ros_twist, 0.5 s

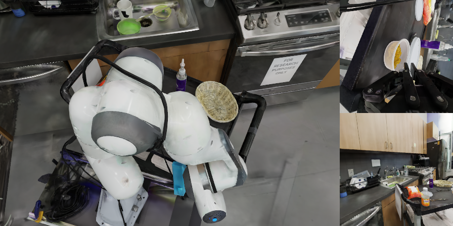R 203 -228 90, 80 29 -52, 49 18 85, 11. Camera -230 -234 1078, 49 12 -86, 24 -97 0

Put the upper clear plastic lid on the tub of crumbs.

twist: {linear: {x: 0.000, y: -0.001, z: -0.026}, angular: {x: 0.00, y: 0.00, z: 0.00}}
gripper: {position: 0.000}
